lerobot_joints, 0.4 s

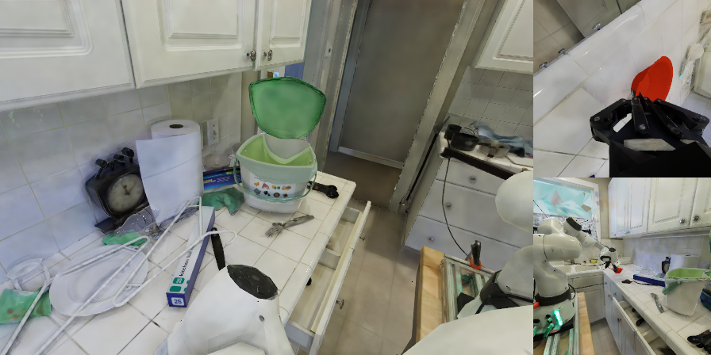R joints -89 -63 129 -98 107 148 14, 529 538 40, 32 48 -82, 46 67 57, 4. Camera 313 559 586, 40 -77 -50, -86 -50 7
{"j1.pos": -89.4, "j2.pos": -63.2, "j3.pos": 129.0, "j4.pos": -98.0, "j5.pos": 107.3, "j6.pos": 147.8, "j7.pos": 13.8, "grip.pos": 4}

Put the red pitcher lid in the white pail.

{"j1.pos": -85.7, "j2.pos": -56.9, "j3.pos": 123.5, "j4.pos": -104.6, "j5.pos": 102.0, "j6.pos": 144.5, "j7.pos": 15.2, "grip.pos": 0}
